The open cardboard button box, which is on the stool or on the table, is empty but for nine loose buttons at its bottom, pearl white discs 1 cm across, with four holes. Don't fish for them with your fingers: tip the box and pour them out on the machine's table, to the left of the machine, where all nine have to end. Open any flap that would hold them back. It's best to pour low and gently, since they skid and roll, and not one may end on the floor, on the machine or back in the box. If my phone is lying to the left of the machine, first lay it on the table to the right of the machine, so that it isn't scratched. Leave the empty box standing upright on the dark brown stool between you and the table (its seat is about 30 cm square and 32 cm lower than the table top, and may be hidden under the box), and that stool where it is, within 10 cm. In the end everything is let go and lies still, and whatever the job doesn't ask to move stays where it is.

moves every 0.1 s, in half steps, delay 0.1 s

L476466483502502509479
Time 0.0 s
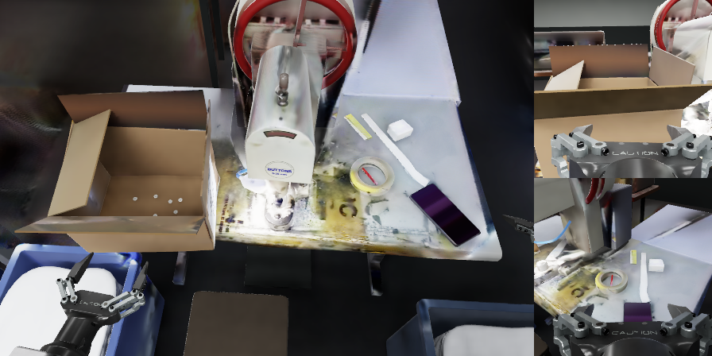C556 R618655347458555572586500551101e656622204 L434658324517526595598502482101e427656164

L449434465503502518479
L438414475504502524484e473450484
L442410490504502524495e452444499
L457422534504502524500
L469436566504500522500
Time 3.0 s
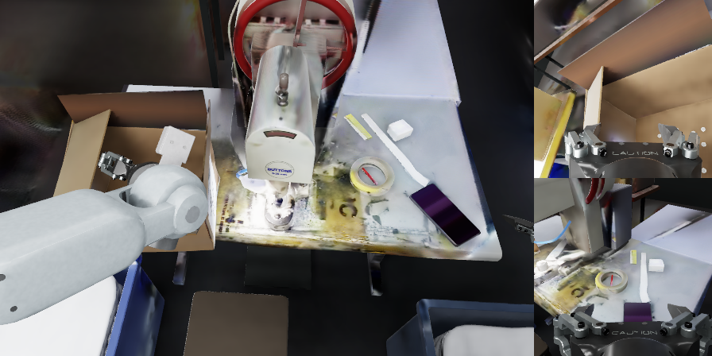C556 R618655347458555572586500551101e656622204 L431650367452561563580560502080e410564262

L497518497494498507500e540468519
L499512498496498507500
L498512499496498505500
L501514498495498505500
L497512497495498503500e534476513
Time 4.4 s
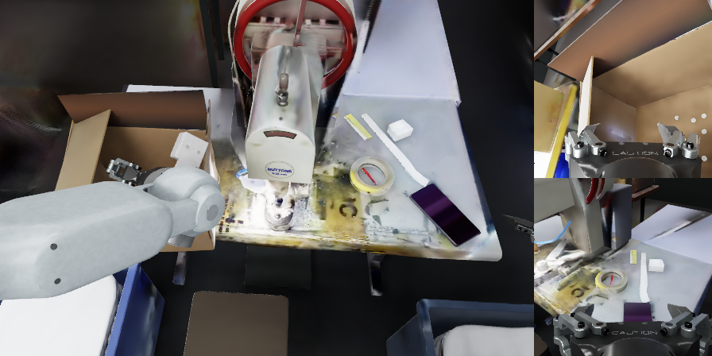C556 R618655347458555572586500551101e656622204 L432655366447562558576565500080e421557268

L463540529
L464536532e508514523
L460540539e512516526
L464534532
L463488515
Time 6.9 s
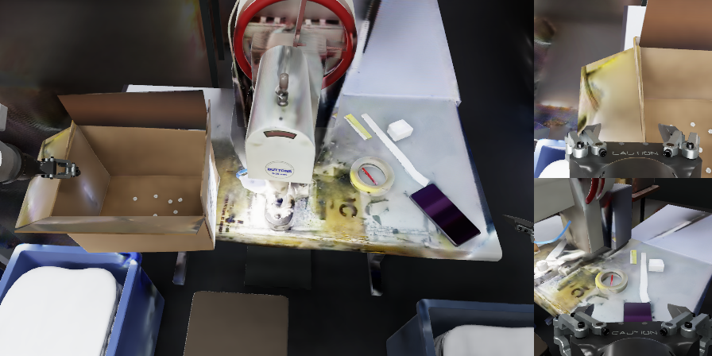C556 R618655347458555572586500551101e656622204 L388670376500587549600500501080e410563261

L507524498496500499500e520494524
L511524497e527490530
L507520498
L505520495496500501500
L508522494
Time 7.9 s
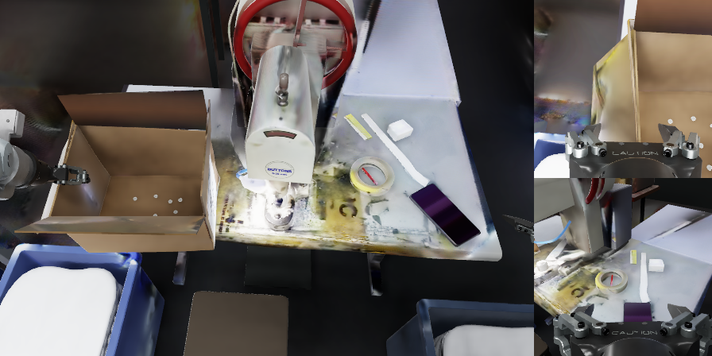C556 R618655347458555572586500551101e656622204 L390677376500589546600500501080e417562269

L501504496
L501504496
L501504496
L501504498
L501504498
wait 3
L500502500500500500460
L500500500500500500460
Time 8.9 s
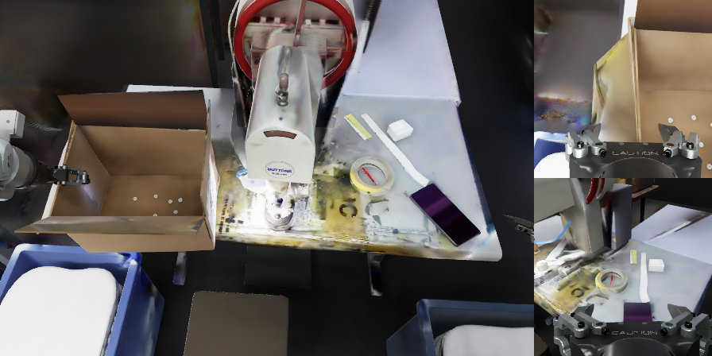C556 R618655347458555572586500551101e656622204 L390677375500589545600500501075e417562269

L500500500500500500460
L500498500500500500460
L500498500500500500460
L502500501500500500473
L498498501500500500490
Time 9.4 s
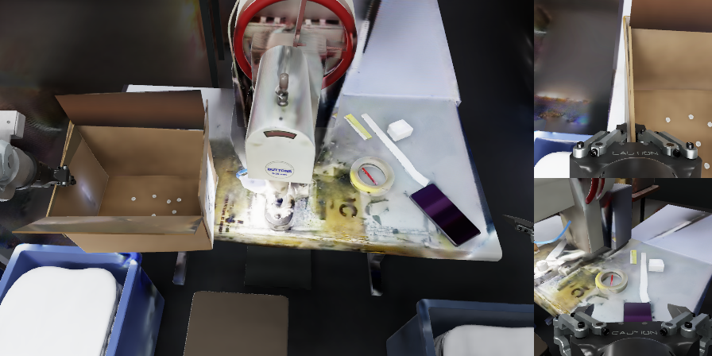C556 R618655347458555572586500551101e656622204 L390677375500589545600499501009e417562269

L498498501500500500491
L499498502500500500491
L499498502502500501491
L500464508501508504491
L500432515500516506491
L496406536503524511491
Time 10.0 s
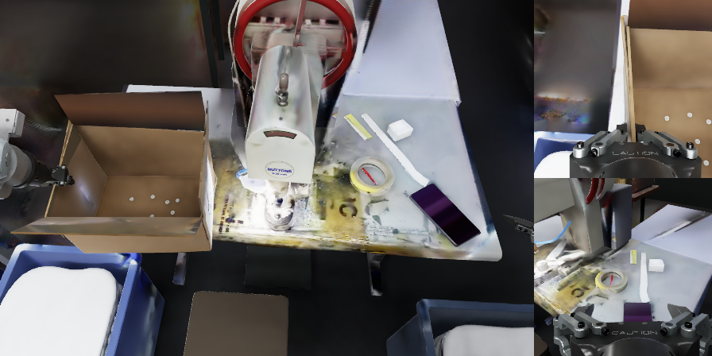C556 R618655347458555572586500551101e656622204 L390674375500590544600501497009e418561269

L496402546506528516491
L495402557509528521491e546472521
L496406559510528524491e549476524
L495416557509526527491
L493422556511522528491
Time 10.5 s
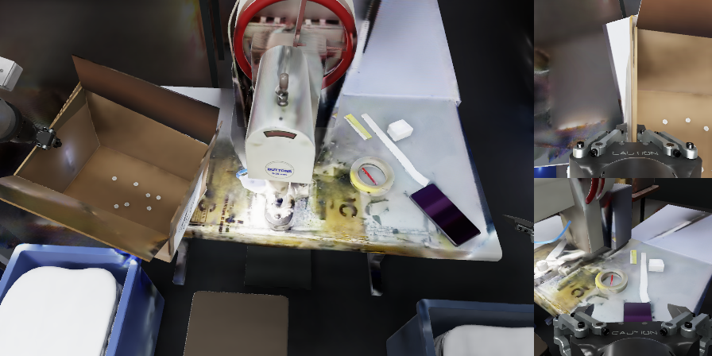C556 R618655347458555572586500551101e656622204 L389653386496588548594520472009e427555273

L499424558513522527491
L501426556515522527491
L498432553515522527491
L500436552515522527491
L503440551517520528491
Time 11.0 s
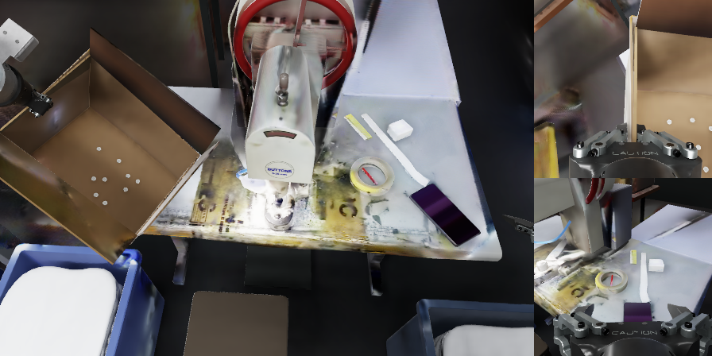C556 R618655347458555572586500551101e656622204 L388638399485580559578546458009e434552275

L506440547520520526491
L513450543518520526491
L514458539518520526491
L520462539520522524491e496492491
L522464535521522522491e492496490
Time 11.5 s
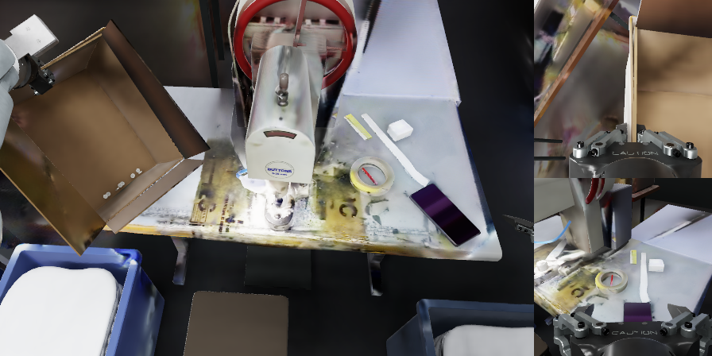C556 R618655347458555572586500551101e656622204 L389626411479564574555570455009e437550276

L529470537522520518491
L535474539523520521491
L538480542523522521491
L539492540522522518491
L542492545524520519491
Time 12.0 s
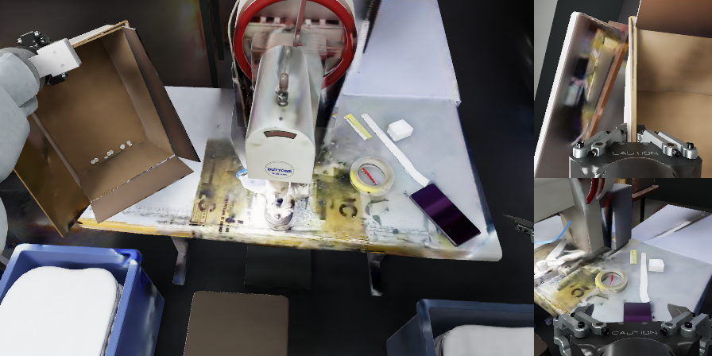C556 R618655347458555572586500551101e656622204 L397621421485544589531587462009e437552277

L547492548526520520491e493530525
L552494552526520518491e490540530
L552490554529520514491
L532482536519512507491
L532484536519512507491
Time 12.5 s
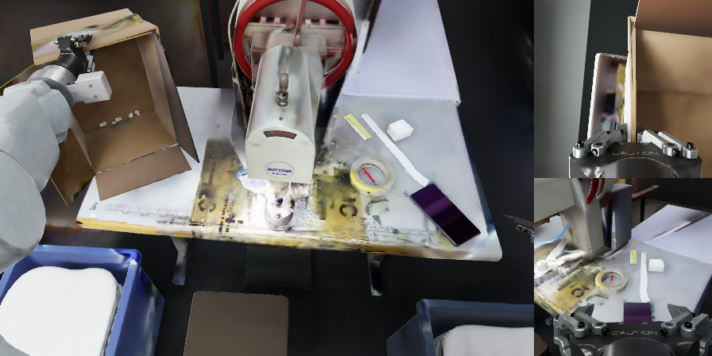C556 R618655347458555572586500551101e656622204 L408622432496523597511597478009e437561285

L543480547530516512491
L553490548531516515491
L545484541530514512491e497562532
L529476531523508508491e491548518
L518476524523504506491
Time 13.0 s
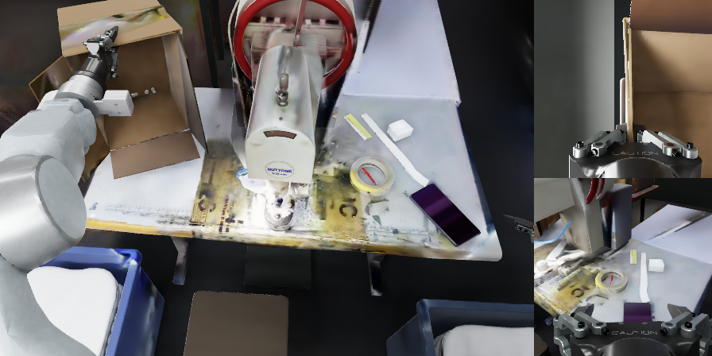C556 R618655347458555572586500551101e656622204 L419624442507502600499600498009e438575294

L519474520525506507491
L524482519521506506491
L519478515517506505491
L511474511512502503491
L508474508514502502491
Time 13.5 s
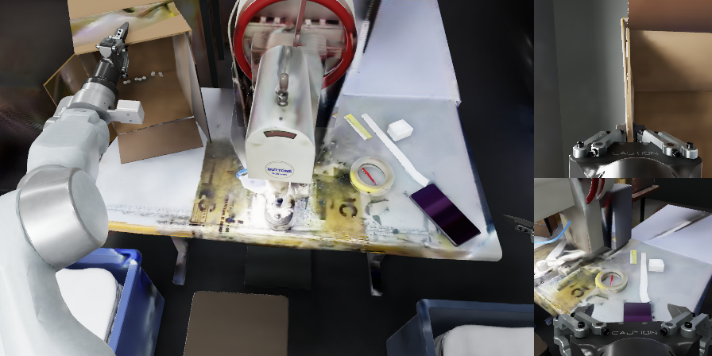C556 R618655347458555572586500551101e656622204 L423624445512489599494599512009e439586298

L512476508518502503491e493530504
L514480508517502505491e492536506
L509474507520502503491
L507472506519502505491
L507476504512502503491
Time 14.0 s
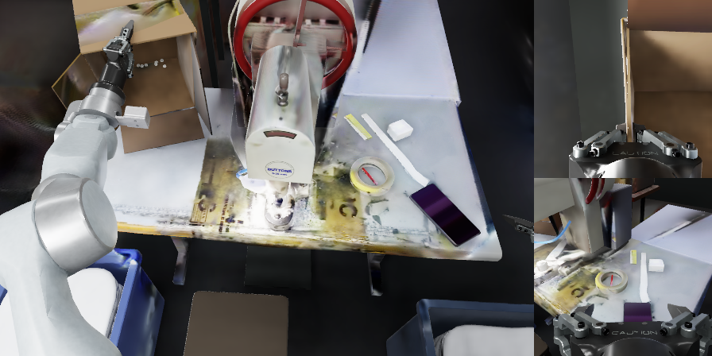C556 R618655347458555572586500551101e656622204 L426623447515478596491597524009e438593300

L503476503
L499474502
L499478502
L500480500
L500480500
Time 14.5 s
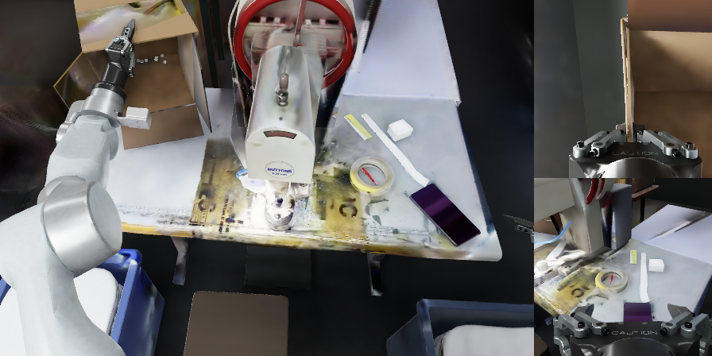C556 R618655347458555572586500551101e656622204 L427623447516476596490596526009e439596301

L499482502
L499486502
L500492500
hold
hold
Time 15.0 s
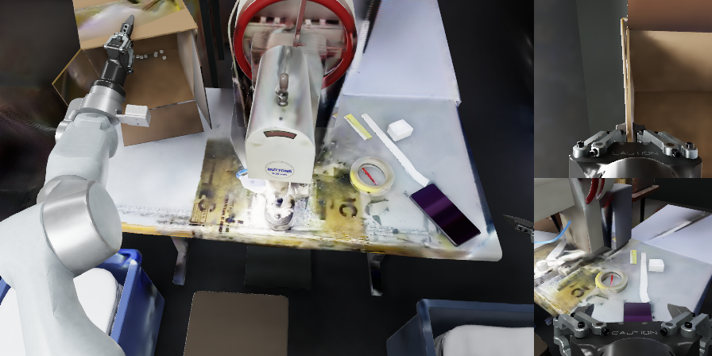C556 R618655347458555572586500551101e656622204 L427621447516474595490596527009e439596301

hold
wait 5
L504506485508500502491
L511514468515500504491
L514532464513500506491
L514540464511500507491
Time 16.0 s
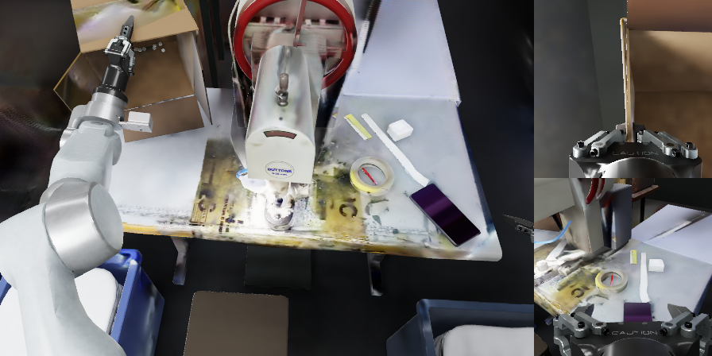C556 R618655347458555572586500551101e656622204 L428620443516466593489593536009e439596301

L511524474509500505491
L507516481505500504491
L506512485505500504491e485510494
L506512487505500504491e483512493
L500508485
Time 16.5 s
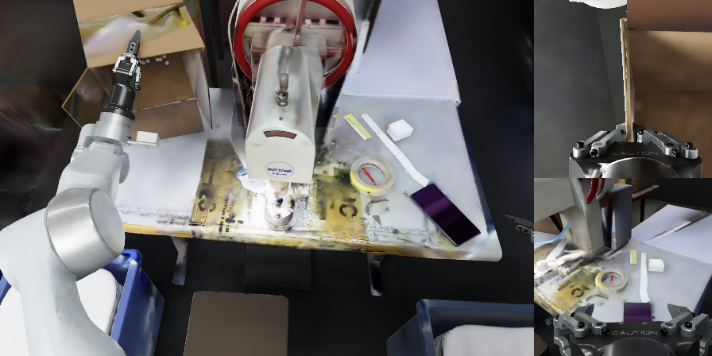C556 R618655347458555572586500551101e656622204 L431623437517460590485589543009e438599301

L502506486504500501491
L504504487506500502491
L504506487505500504491
L505510489503500503491
L504510487503500503491e485514494
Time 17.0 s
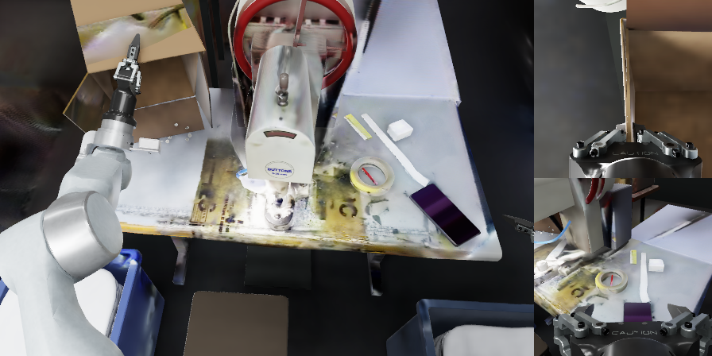C556 R618655347458555572586500551101e656622204 L431623434517455588484587547009e437600300

L504512487505502504491e481516493
L500508485
L502506486506500502491
L504504485508500502491
L504510485507500504491
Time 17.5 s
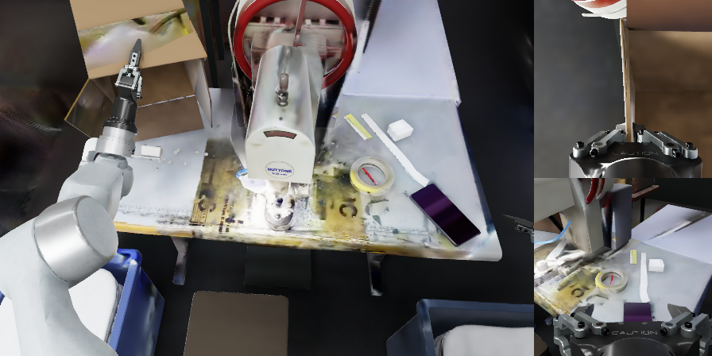C556 R618655347458555572586500551101e656622204 L433623430519450585482583553009e435603300

L507510483507500504491e485518494
L507508481509500505491e482522491
L501508480510498503491
L501510482508498502491
L504510485506500502491
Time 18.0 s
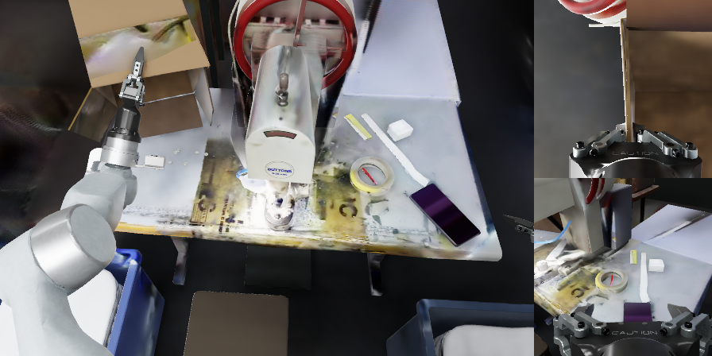C556 R618655347458555572586500551101e656622204 L434625425520444580479578559009e433607299

L503510488506500502491
L503508488505500504491e482520491
L506506487505500504491e478520488
L495506486506498502491
L498510491
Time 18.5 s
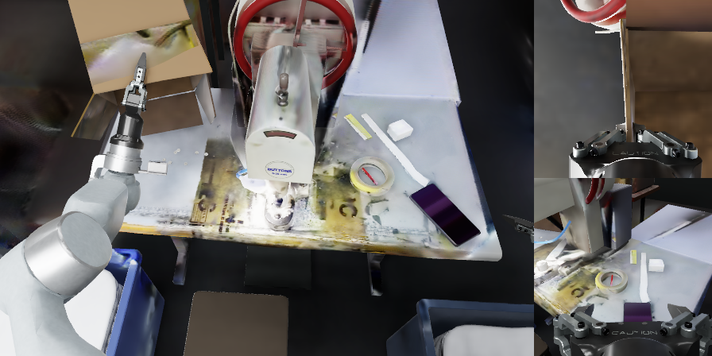C556 R618655347458555572586500551101e656622204 L436625422521440577478574564009e430610298

L501508498
hold
hold
hold
hold
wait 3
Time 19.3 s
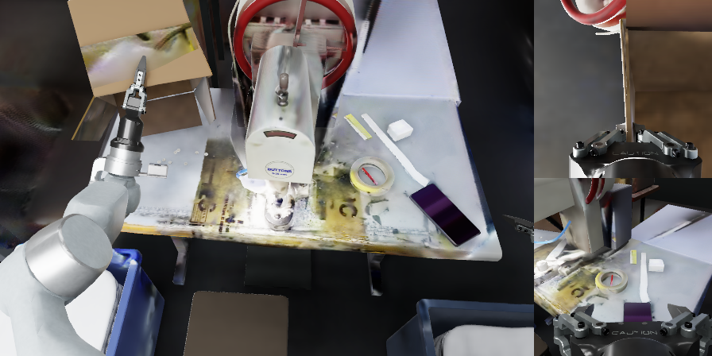C556 R618655347458555572586500551101e656622204 L436626421522439577477573564009e429609296

hold
L491470495491500495491
L479438492481498493491
L469430483472498488491
L471458476464498486491e433384426
L479482469461498485491e436402416
L480478466463498484491
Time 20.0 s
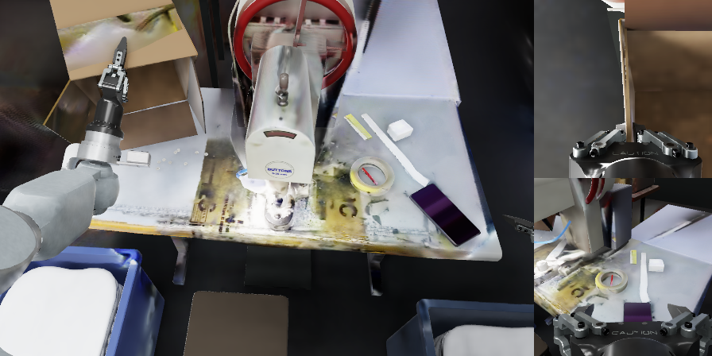C556 R618655347458555572586500551101e656622204 L429614419515457589482587545009e419586285

L491478464467500485491
L490488462465498484491
L491498458463498484491
L495494457465498484491
L498502454465498484491
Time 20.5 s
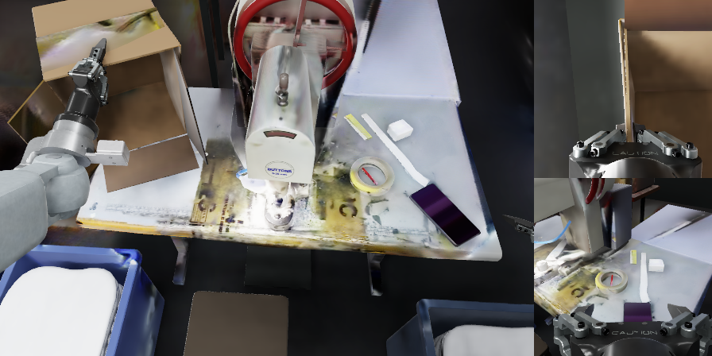C556 R618655347458555572586500551101e656622204 L423609410508486599494599514009e411565264

L499506452467498485491
L500510448467498485491
L502514447465500484491
L505518445465500484491e488480430
L503520443467498485491e489486435
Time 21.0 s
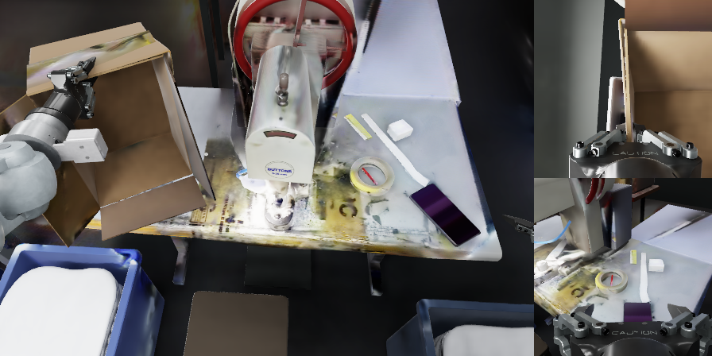C556 R618655347458555572586500551101e656622204 L421611398505518598507598482009e409554246

L504524439467496483491
L509526436467498483491
L510534434467498483491
L508536434469498485491
L508524455480500490491
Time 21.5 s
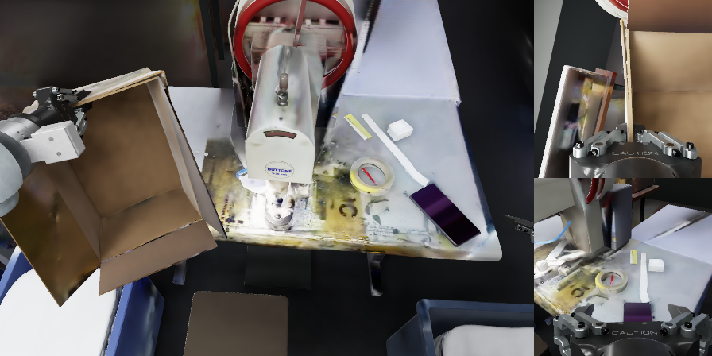C556 R618655347458555572586500551101e656622204 L421618382506546589523586454009e409551232

L510526457482500491491e492504475
L510538442477498487491
L510536447478498488491
L512536449480500488491
L512542443478498488491
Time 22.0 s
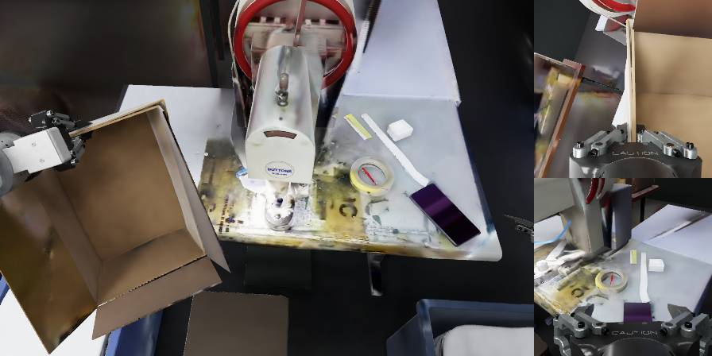C556 R618655347458555572586500551101e656622204 L422625369510560579531574440009e408550225

L512546441477498487491
L514548442478498488491
L510550442478496488491
L513556439477496487491
L513536462486500492491e489514489
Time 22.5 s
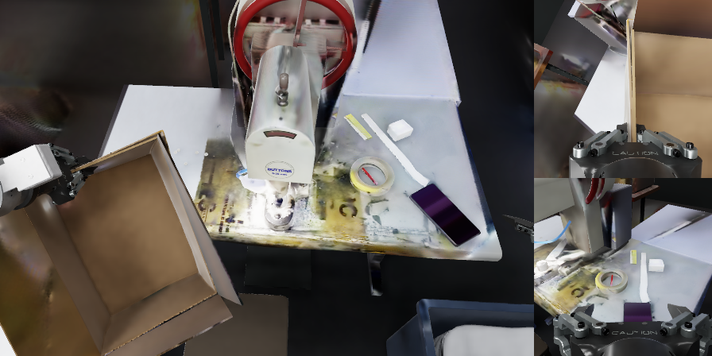C556 R618655347458555572586500551101e656622204 L423637355513573567541557429009e408551221

L512538464488498491491e484518489
L513548454485496488491
L513562444480496488491
L511542461486498492491
L511540466488498491491
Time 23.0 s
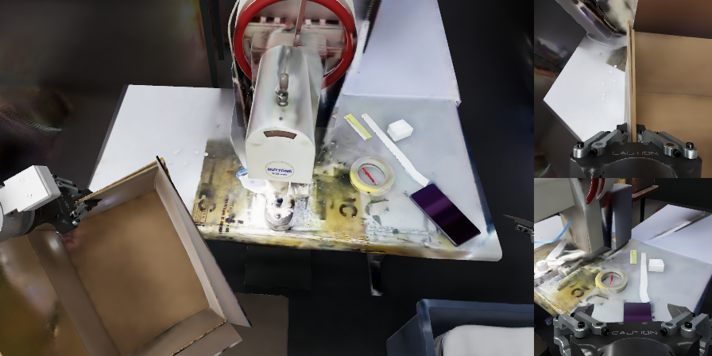C556 R618655347458555572586500551101e656622204 L423647346516580558548545424009e405554218

L509554459486494490491
L510570449483492487491
L514546464488496491491e487518496
L508550469489496493491
L509560467488494491491
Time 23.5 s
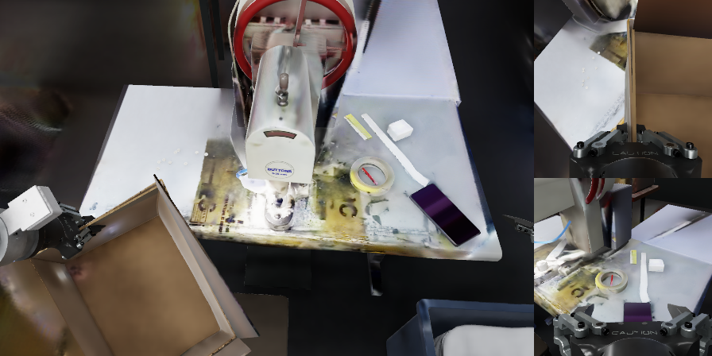C556 R618655347458555572586500551101e656622204 L423658338518584551556534424009e403557218

L507576458485490488491
L510552470488494491491
L509550475490494491491
L507562475491490489491
L502576471489486489491
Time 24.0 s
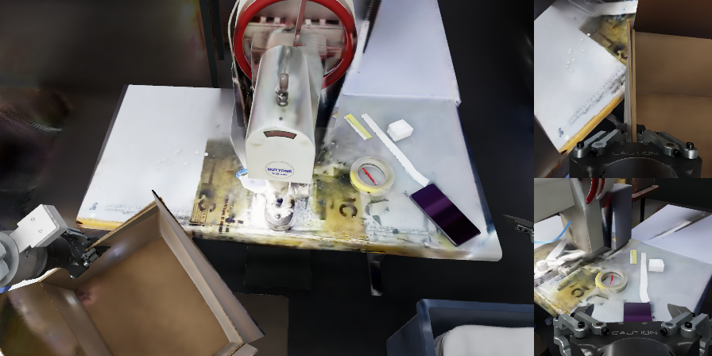C556 R618655347458555572586500551101e656622204 L422672333520587546564524427009e400561220

L506552477491492493491
L507550481493492494491e481534503
L507564483494488490491e476546506
L510578478491486487491
L508546486494492492491
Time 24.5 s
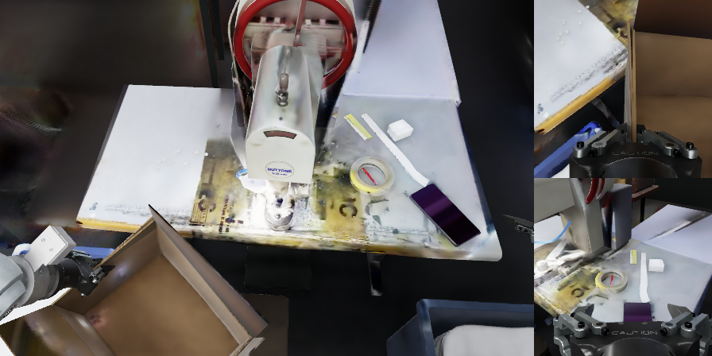C556 R618655347458555572586500551101e656622204 L420688329519588543574516434009e395570222

L509544490496490493491
L511562491496484493491
L514578481492482490491
L516546488496492493491
L517544492498490493491
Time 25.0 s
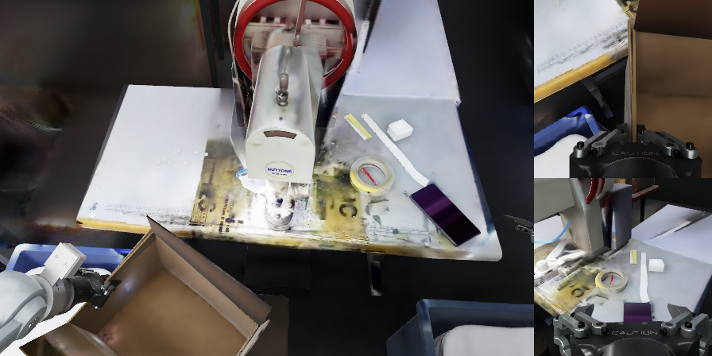C556 R618655347458555572586500551101e656622204 L419703326517589542582511444009e391580225

L519558491498484493491
L524574480494480490491e490538522
L522544487496490491491e497518520
L528540489498490491491
L530556488500482494491
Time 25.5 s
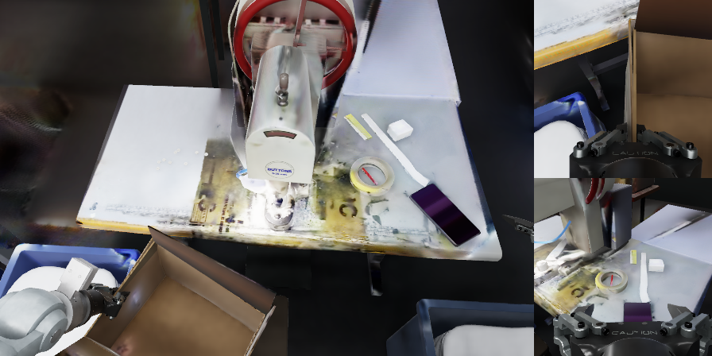C556 R618655347458555572586500551101e656622204 L419716325514589543590507457009e389588229

L539570478496480491491
L538542483496490491491
L537536485500490494491
L544550483500482492491
L557564468497482489491
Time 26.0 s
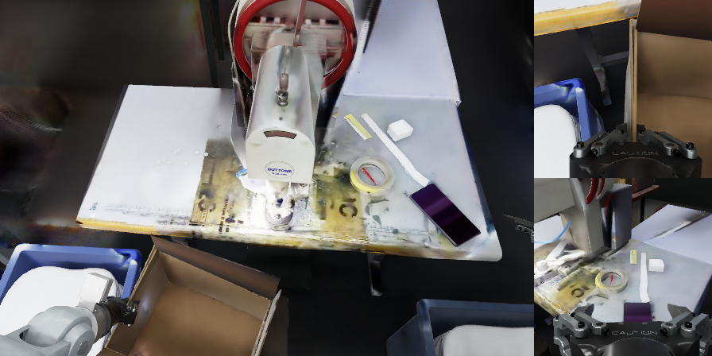C556 R618655347458555572586500551101e656622204 L423729322509589545596504473009e389593237

L545536481498490493491
L545532481500490494491
L556542476500484492491
L566552462496484491491
L552530477500492492491
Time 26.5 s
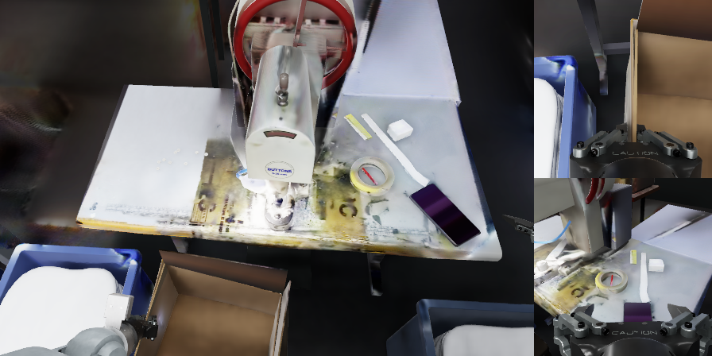C556 R618655347458555572586500551101e656622204 L431742317505589545599501488009e390600247

L541524486500494492491e503526518
L535530485500494494491
L535530485499494496491
L528524489501496496491
L524512494
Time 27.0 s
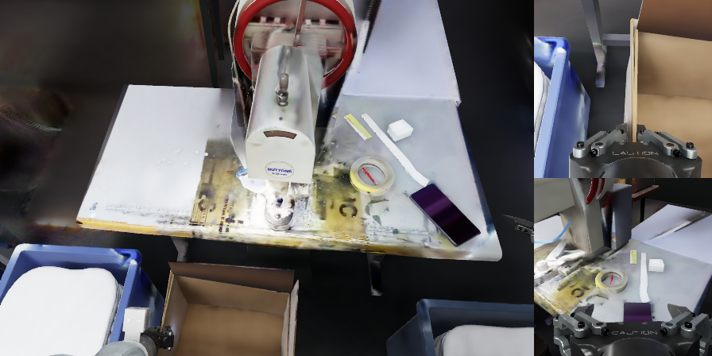C556 R618655347458555572586500551101e656622204 L436749313503589545600499495009e392606254

L518510495
L515512498
L515514498
L515514498
L514514495
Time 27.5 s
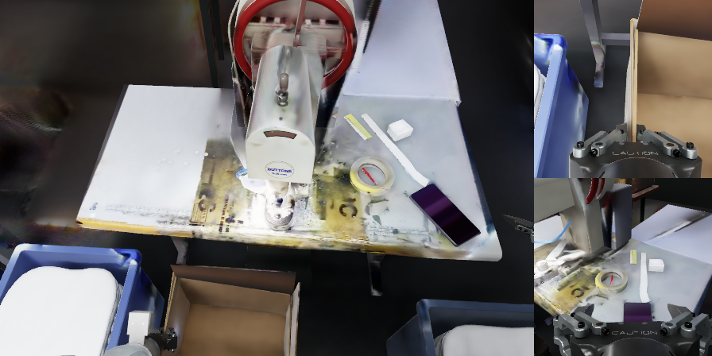C556 R618655347458555572586500551101e656622204 L438753313503589546600498496009e393609257

L512514495
L514510494
L514506494
L514502494
L514500494
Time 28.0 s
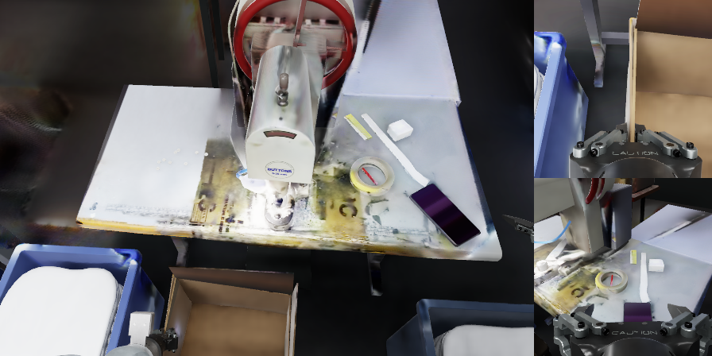C556 R618655347458555572586500551101e656622204 L438756313503589546600498496009e394611258

L514500494
L514500494
L514500494
L510502494
L505502495
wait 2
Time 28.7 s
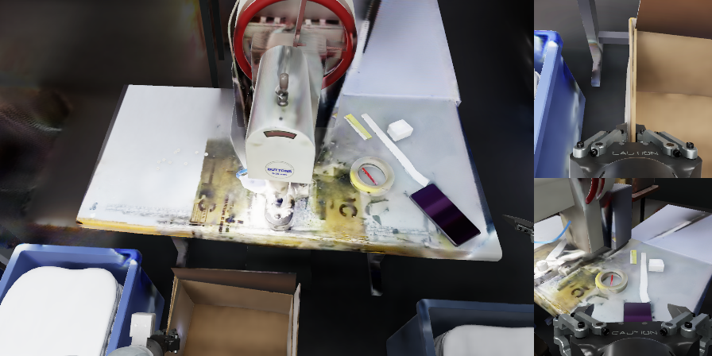C556 R618655347458555572586500551101e656622204 L439756313505589546600497495009e394611259

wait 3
L501500498498498499536
L500500500498498499536
L499500502500500500530
L497500503500500500512
L495500503
L496500501
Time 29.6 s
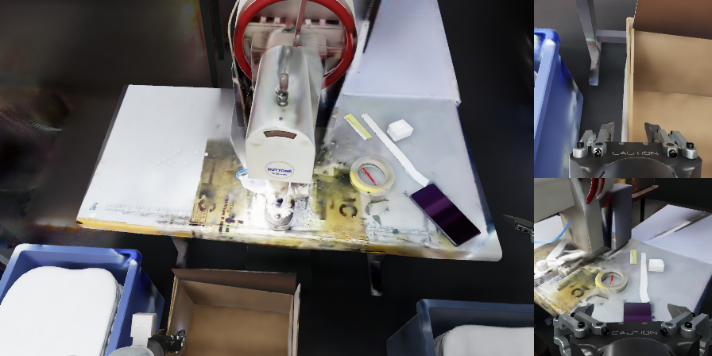C556 R618655347458555572586500551101e656622204 L440756312506589545600496496044e394611258

L496500501
L498500501
L496456484500500500517
L495414465500500500517
L505398458501500498527
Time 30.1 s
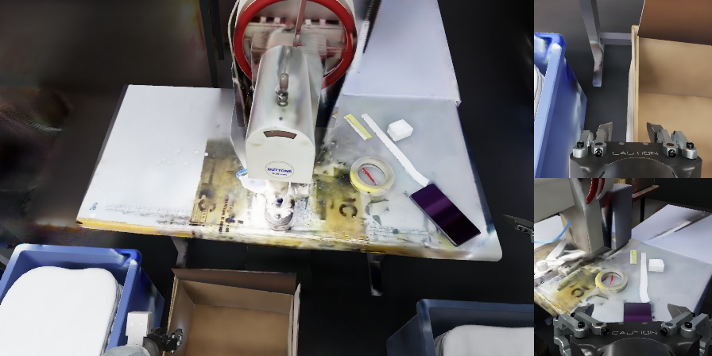C556 R618655347458555572586500551101e656622204 L438749311504589545600497496053e392608252

L512398464499500498519
L514392481501500498525
L515390492501500498516e489540323
L514436495501500496510e498542387
L511476505
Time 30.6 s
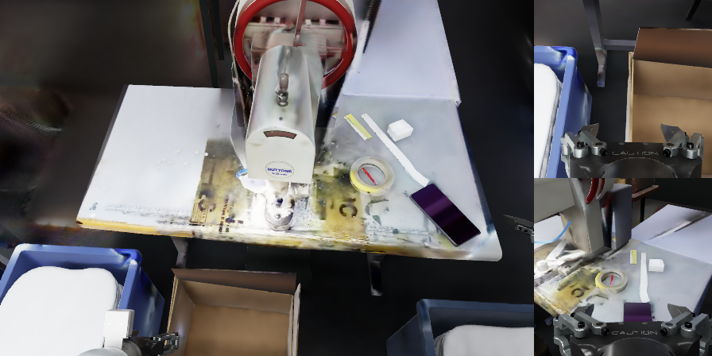C556 R618655347458555572586500551101e656622204 L438724306504589545600497496087e386604218

L505502495
L505500497
L505500497
L503500497
hold
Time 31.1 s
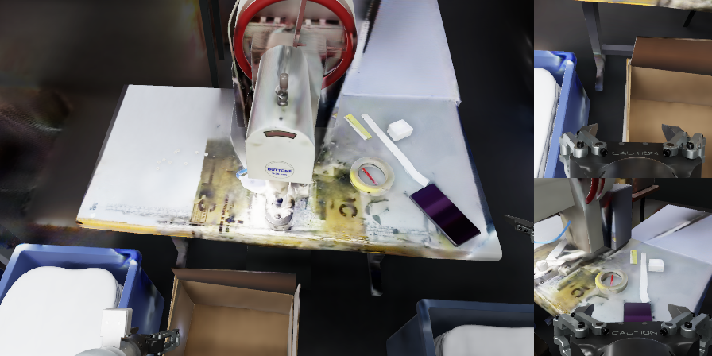C556 R618655347458555572586500551101e656622204 L438722306505589545600496496089e386606214

hold
hold
hold
hold
hold
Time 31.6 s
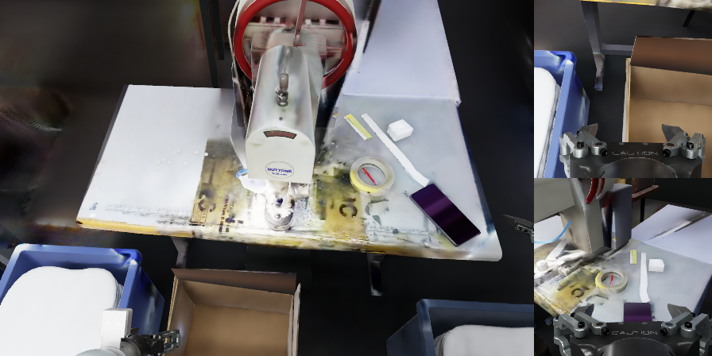C556 R618655347458555572586500551101e656622204 L439722306505589545600496496089e386606214

hold
hold
hold
hold
hold
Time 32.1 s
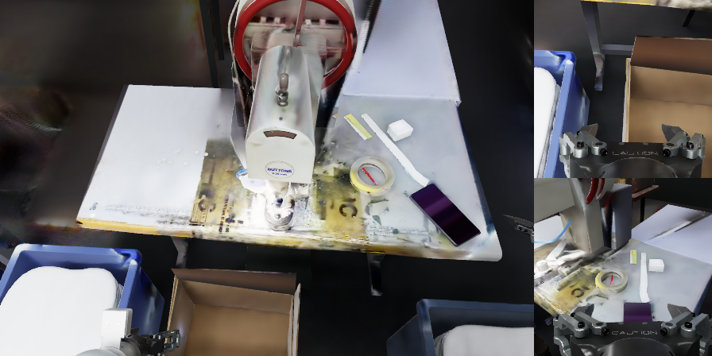C556 R618655347458555572586500551101e656622204 L439722306505589545600496496089e386606214

hold
hold
hold
